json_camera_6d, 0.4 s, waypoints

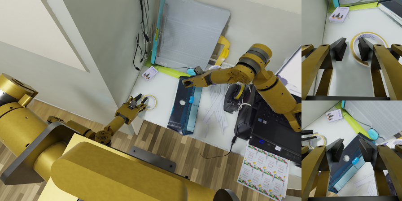R 185 -101 886, -21 -7 98, 87 -46 16, 35. L -45 -15 1039, 40 -44 81, 86 49 -16, 28. Camera 989, 0 -37 -93
{"right": {"position": [0.185, -0.101, 0.886], "rotation": [-0.437, -0.886, -0.157, 0.875, -0.459, 0.155], "gripper": 0.035}, "left": {"position": [-0.045, -0.015, 1.039], "rotation": [0.327, -0.752, -0.572, 0.857, 0.492, -0.156], "gripper": 0.028}}

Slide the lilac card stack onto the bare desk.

{"right": {"position": [0.185, -0.101, 0.887], "rotation": [-0.436, -0.886, -0.158, 0.875, -0.458, 0.155], "gripper": 0.036}, "left": {"position": [-0.017, -0.064, 0.990], "rotation": [0.248, -0.726, -0.641, 0.873, 0.455, -0.178], "gripper": 0.000}}
